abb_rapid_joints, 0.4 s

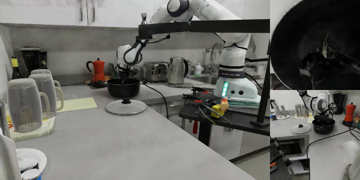R joints -12 54 14 -93 -19 145 -11, 670 12 18, -1 0 -100, -40 92 0, 42. Camera -43 1047 373, 50 -83 -26, -86 -51 0
MoveAbsJ [-11.8,53.5,13.6,-93.0,-19.4,144.8,-11.0], vmax, fine, tool0;
g_MoveTo 42.0;

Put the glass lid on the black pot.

MoveAbsJ [-12.9,48.4,14.9,-95.7,-18.3,142.4,-11.5], vmax, fine, tool0;
